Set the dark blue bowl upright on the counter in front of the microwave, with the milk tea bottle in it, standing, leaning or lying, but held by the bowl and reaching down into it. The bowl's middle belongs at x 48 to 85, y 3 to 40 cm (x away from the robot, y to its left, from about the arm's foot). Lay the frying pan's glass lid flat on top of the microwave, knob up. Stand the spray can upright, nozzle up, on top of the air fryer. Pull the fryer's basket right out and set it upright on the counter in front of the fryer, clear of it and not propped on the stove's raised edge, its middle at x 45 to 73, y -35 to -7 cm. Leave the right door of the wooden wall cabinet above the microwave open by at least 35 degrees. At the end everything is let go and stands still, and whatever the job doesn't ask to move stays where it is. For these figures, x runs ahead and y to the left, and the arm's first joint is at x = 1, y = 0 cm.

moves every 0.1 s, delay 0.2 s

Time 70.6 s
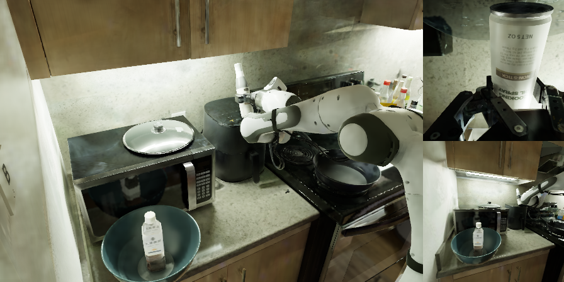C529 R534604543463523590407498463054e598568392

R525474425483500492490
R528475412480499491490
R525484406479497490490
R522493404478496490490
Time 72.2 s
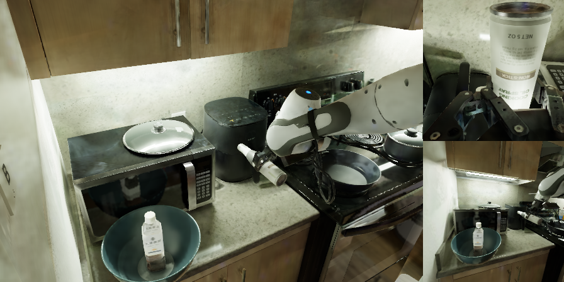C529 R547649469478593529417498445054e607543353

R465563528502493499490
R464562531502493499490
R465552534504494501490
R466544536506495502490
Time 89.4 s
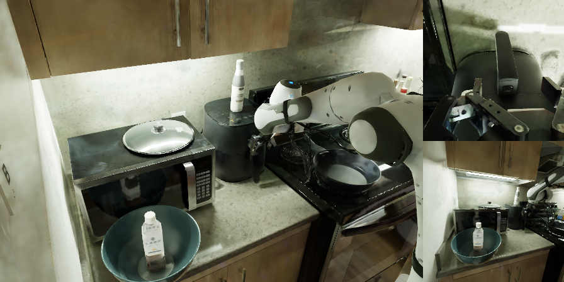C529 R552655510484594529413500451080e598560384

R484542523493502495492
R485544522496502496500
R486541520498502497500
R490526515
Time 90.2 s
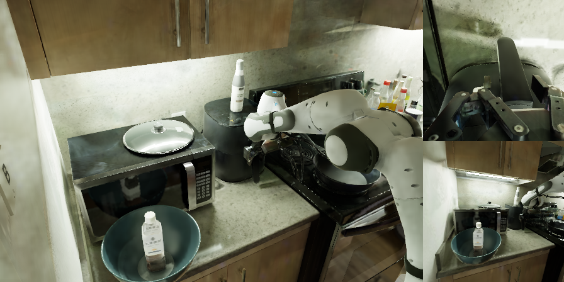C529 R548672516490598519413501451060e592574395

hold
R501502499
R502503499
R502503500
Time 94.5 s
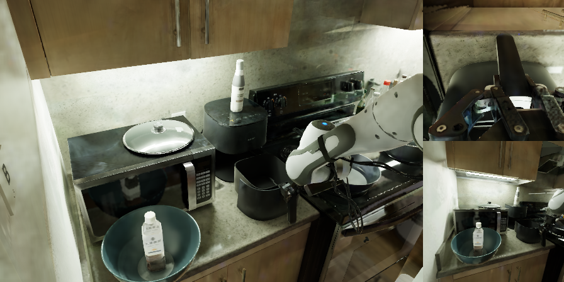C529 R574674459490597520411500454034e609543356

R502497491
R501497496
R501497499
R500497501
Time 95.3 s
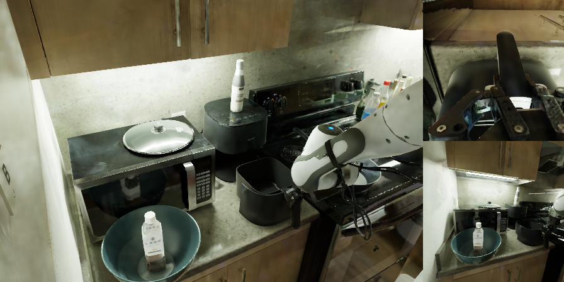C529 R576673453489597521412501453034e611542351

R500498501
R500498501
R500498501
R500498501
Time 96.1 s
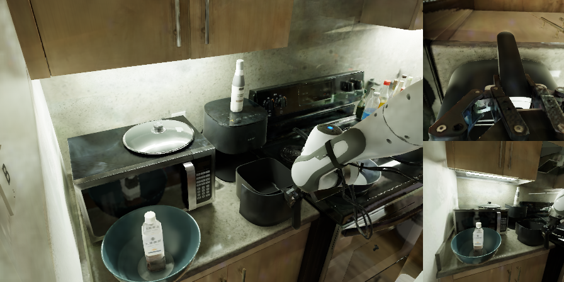C529 R576673453490597521413501451034e611542351

R499498503
R499498503500501500522
R499498503500501500522
R499498502500501500522
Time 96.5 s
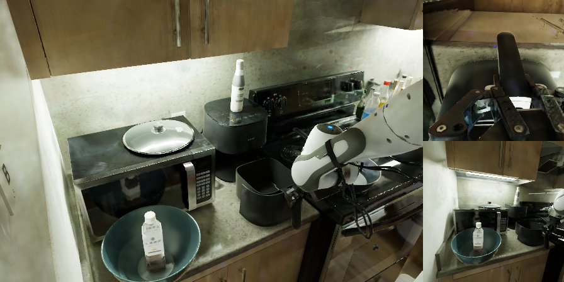C529 R576673452490597520413501451034e611542351

R500500500500501500514
R503491494499501500505
R505479490
R504455487501501500500
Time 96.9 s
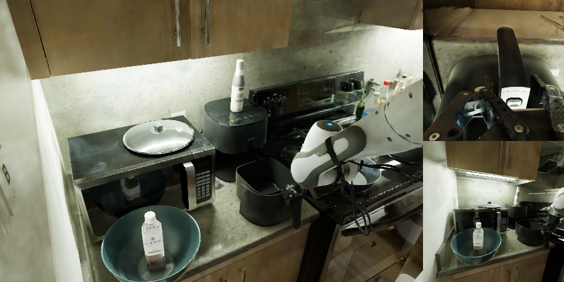C529 R575671454490597521413501451056e612541350

R503435485
R496421487505501502500
R490416488507501504500
R481417492509500505500
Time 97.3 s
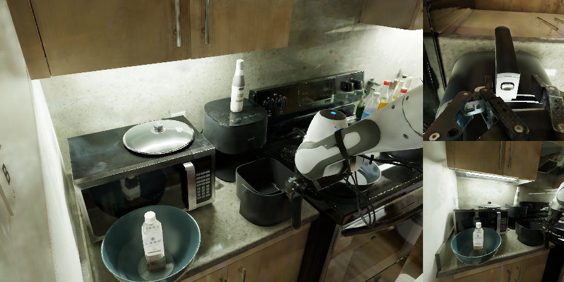C529 R575659452490597521414502449056e616540341

R473421496510500506500
R469424499510500506500
R467426502510500506500
R466427504510500506500
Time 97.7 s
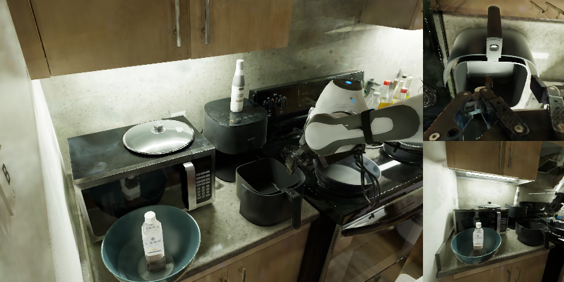C529 R570632451484594530415502448056e624540325

R465427505510500507500
R464427506510500507500
R464428506509500508500
R463428507509500508500
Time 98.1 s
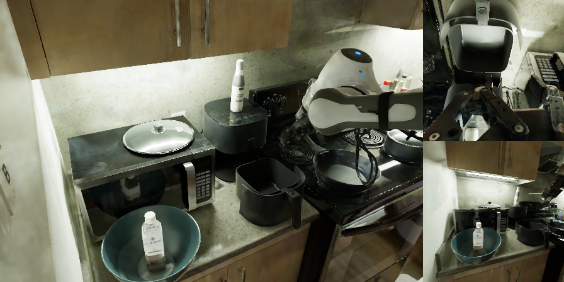C529 R561607451477588541416503446056e627542318

R462428508508500508500
R460428509508500509500
R458428510508500509500
R454430514508500510500
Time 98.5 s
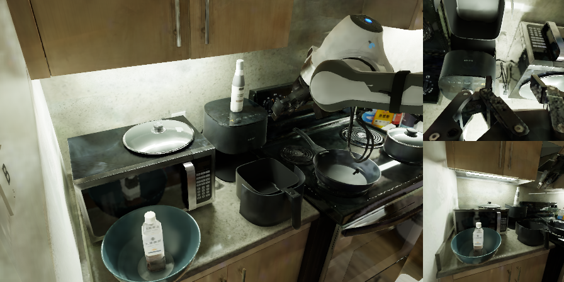C529 R552583453470581551417504445056e628542315

R451432517508500510500
R446436523508500510500
R442438529508500510500
R438441535509500510500
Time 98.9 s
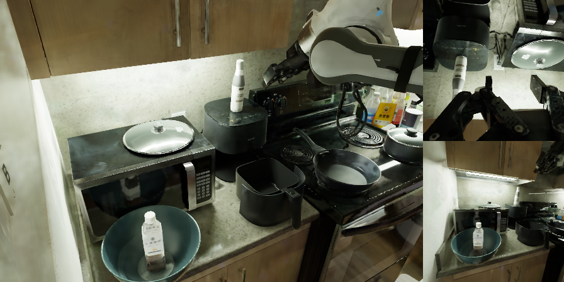C529 R542558454463571559417503444056e627542317

R434442541510501510500
R430447547510502510500
R428450552510503510500
R430461559509503509500
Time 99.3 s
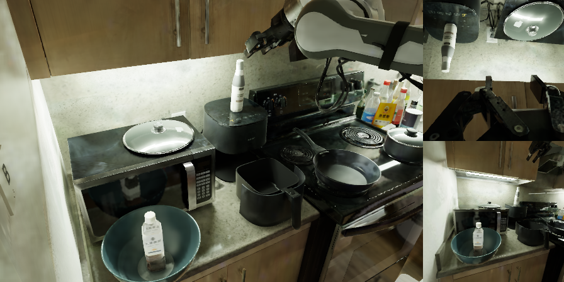C529 R528538458457562566418502444056e621540325

R433471566507502508500
R442484568505502506500
R449492567503501505500
R457498560501501505500
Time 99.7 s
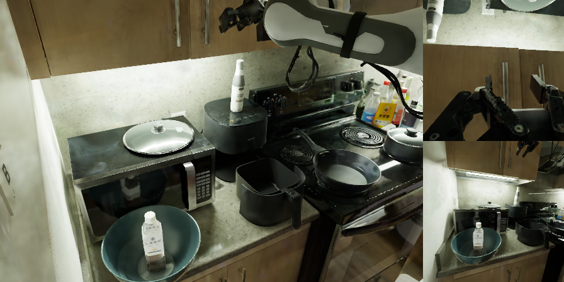C529 R512526469455553572416502445056e611540339

R463501552500501504500
R470503541499501503500
R475504532499500503500
R480505522499500503500
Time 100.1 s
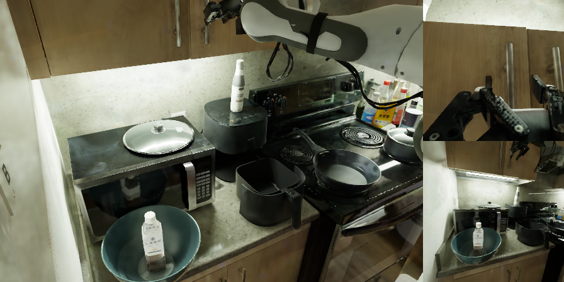C529 R502523483454550573416502446056e601544354

R484507516
R487509511
R488510509
R489511508
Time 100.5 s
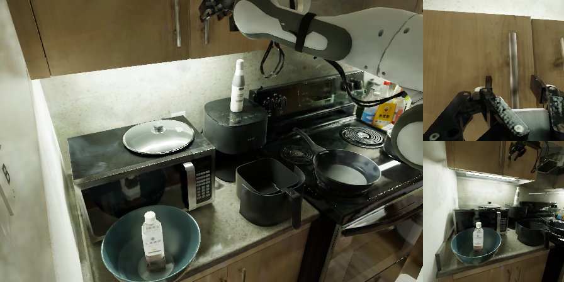C529 R499522488453549574416502446056e598546360

R489512508
R491511508
R494507507
R497502504
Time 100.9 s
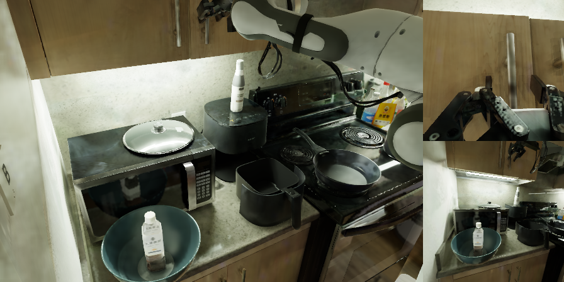C529 R498523488453550573416501446056e597547361

R500498502
R501497500
R502498499
R502500500
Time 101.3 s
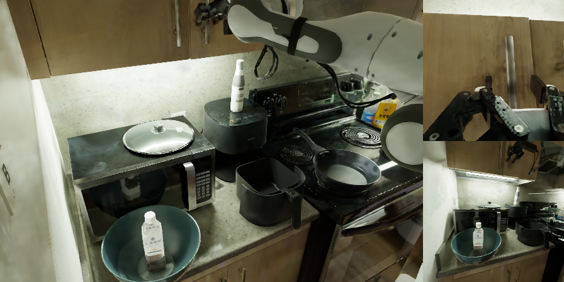C529 R496525490453550573416500446056e595548363

R502501500
hold
hold
hold
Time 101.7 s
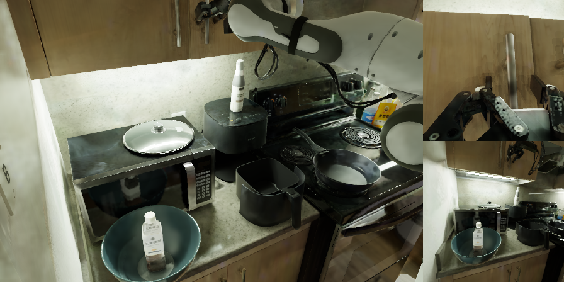C529 R496524490453549573416500446056e596548363

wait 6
R501501499500500500460
R501500499500500500460
R501500499500500500460
R501499499500500500460
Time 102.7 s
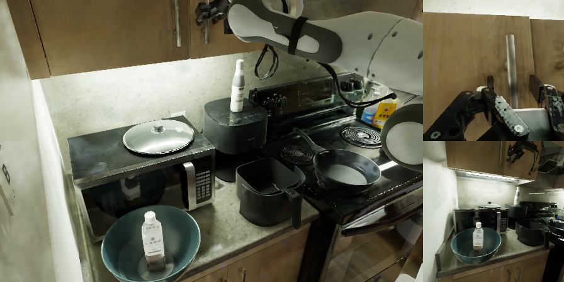C529 R496525490453550573416500446047e596548363

R500499499500500500467
R500499499500500500477
R500500500500500500487
R501500500500500500488
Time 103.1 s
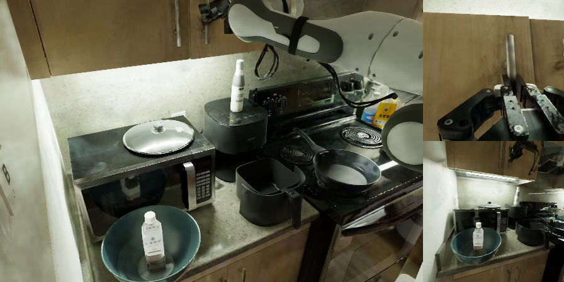C529 R496524490453550573416500446013e596548363

R501500500500500500488
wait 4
R507500492500498500490
R513500484500497500490
R523500472500494500490
R531500463499493499490
R543500453499491499490
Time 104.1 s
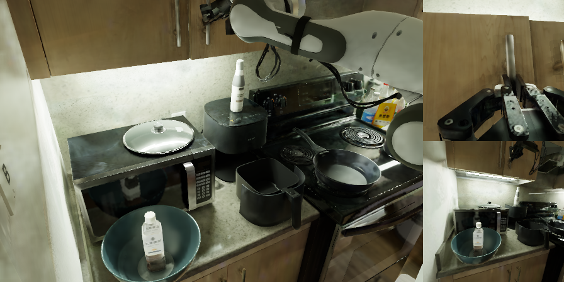C529 R497524488452549572417499445013e598547360

R552500446500490499490
R561500444501490499490
R567499444501490500490
R572499448501490500490
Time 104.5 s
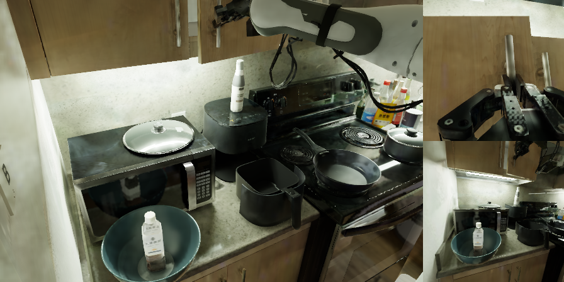C529 R506525476445551566423499437013e607542347

R574498452501489500490
R577498458501489500490
R577498463501488500490
R573498471501488500490
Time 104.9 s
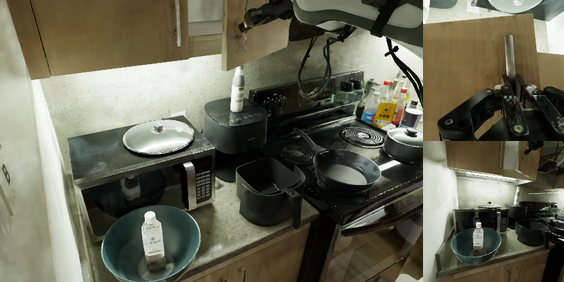C529 R525525461438551560430499429012e619540328

R568497477501489501490
R557497485501490501490
R546497490501491501490
R532497494501492500490
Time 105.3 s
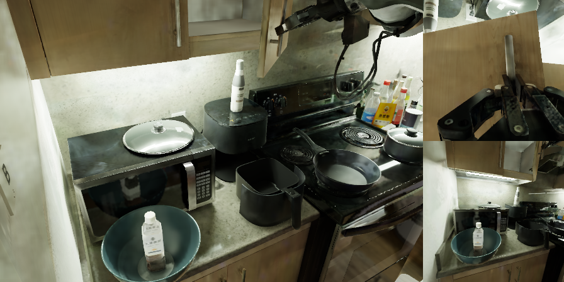C529 R545525452433551554437499423013e630542317

R521497497501493500490
R509496499501494500490
R501496500500495500490
R496496501500496500490
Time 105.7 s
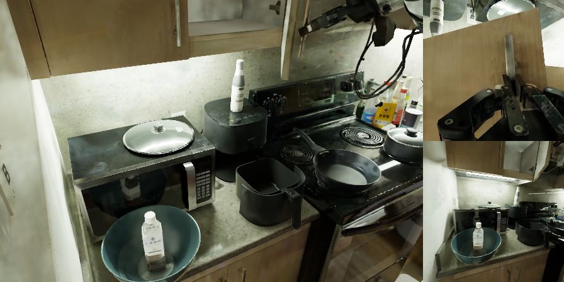C529 R559525449430550551441499419013e636544313

R495496501500496500490
R495496501500496500490
R495496501500496500490
R495496501500496500490
R495496501500497500490
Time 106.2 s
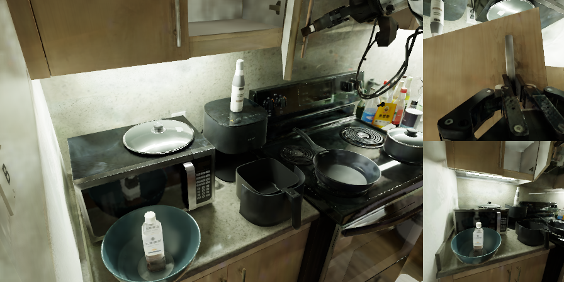C529 R560525449429549551441499419013e637545313

R495496501
R494496501
R495496501
R496496501
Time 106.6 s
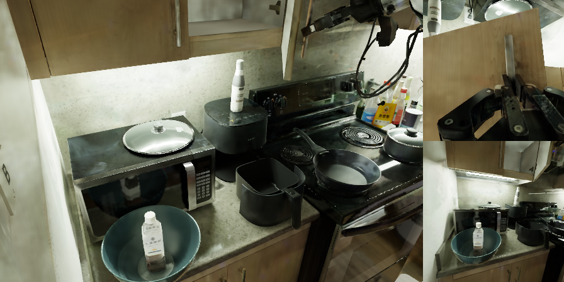C529 R560525449428550549443499418013e638544313

R498496501
R499496501
R500496501
R501496501
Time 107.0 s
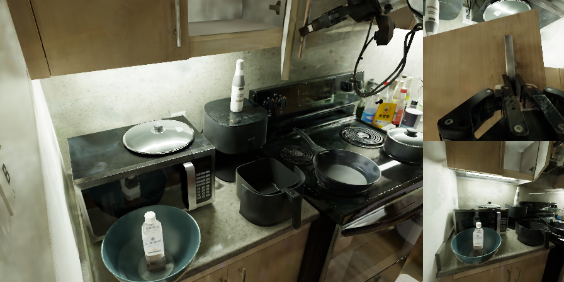C529 R559525449428550548444499417013e637544314

R501496501
R501496501
R501496501
R501496501
R501496501501500500532
R501496501501500500532
R502497501501500500530
R501505501500501499521
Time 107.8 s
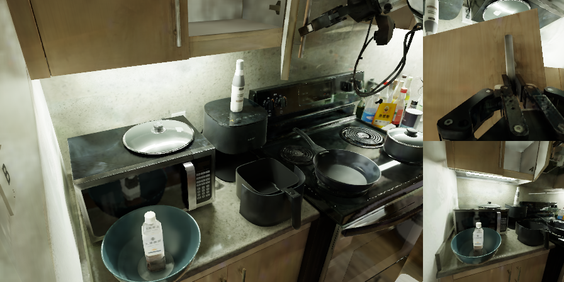C529 R559524449428550548445499417018e637544315

R508510497499500499511
R516511492
R527510486
R536510480
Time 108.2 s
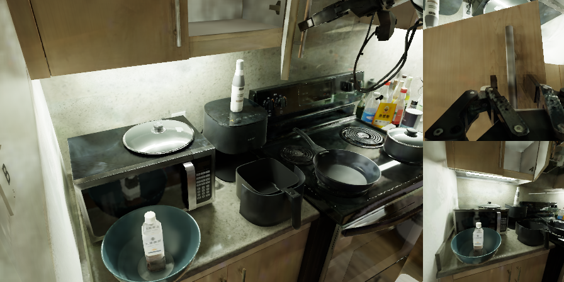C529 R559522449427548549444500417044e637544315

R537512476
R535513474
R528515477498500498500
R523516481498500497500
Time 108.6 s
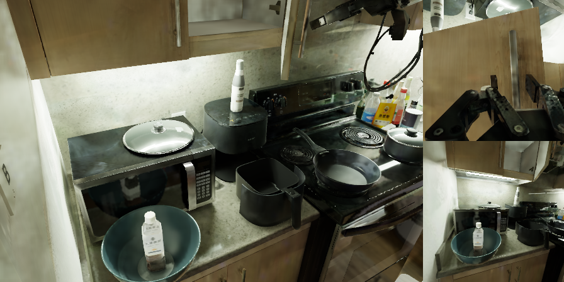C529 R566520447427547549444500417044e639545312

R516518486498500497500
R512518490498500496500
R509518492498500496500
R508517493498500497500
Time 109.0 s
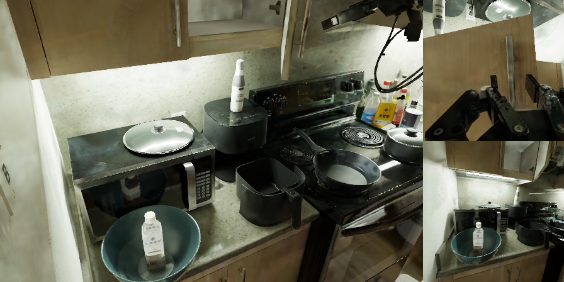C529 R571520444427546550444500417044e641547308

R508516493498500497500
R508515493498500497500
R508513493498500497500
R506508494
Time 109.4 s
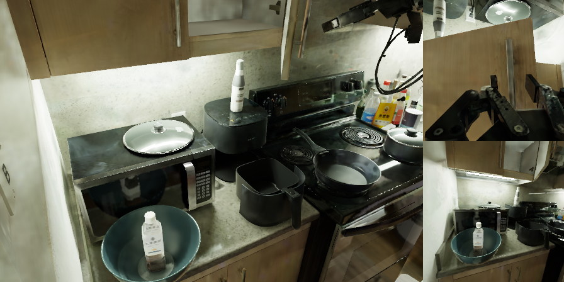C529 R572522443427548549444500417044e642547308

R503504497
hold
hold
hold
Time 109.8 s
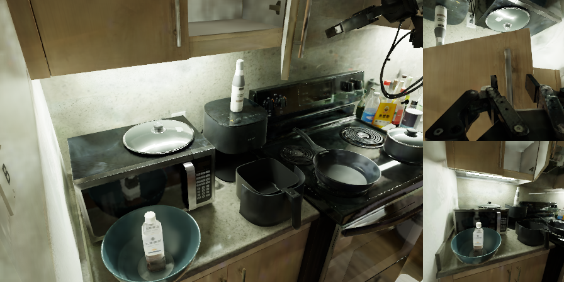C529 R574524442428550549444500417044e642548306

R499499502
R499499502
R499499502
R499499502
R499499502
R499498501
R500498501
R500497501
R500497501
R500497501
R500498501
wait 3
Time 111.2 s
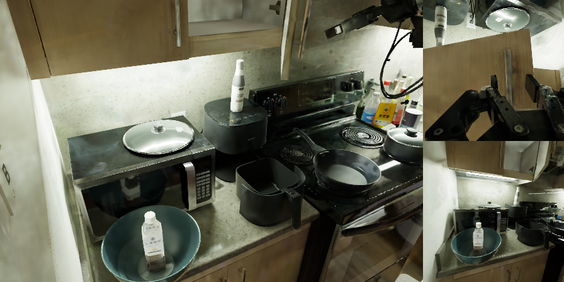C529 R573524442428550548444500417044e642548306

hold
hold
hold
hold
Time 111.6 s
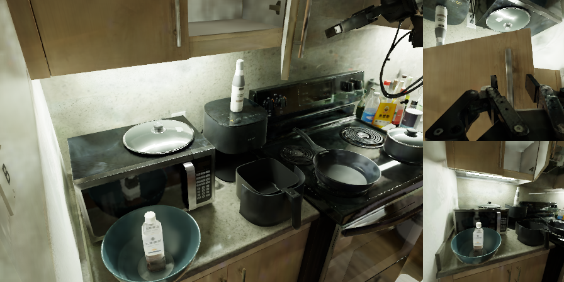C529 R573524442428550549444500417044e642548306

hold
hold
hold
hold
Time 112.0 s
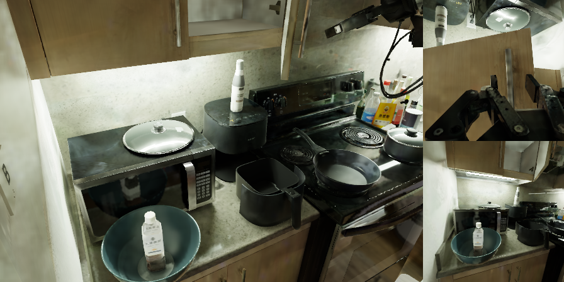C529 R573524442428550549444500417044e642548306

hold
hold
hold
hold
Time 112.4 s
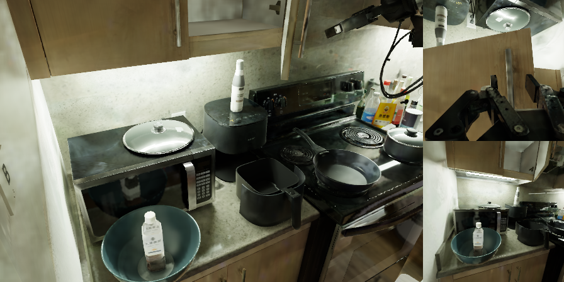C529 R573524442428550549444500417044e642548306

done
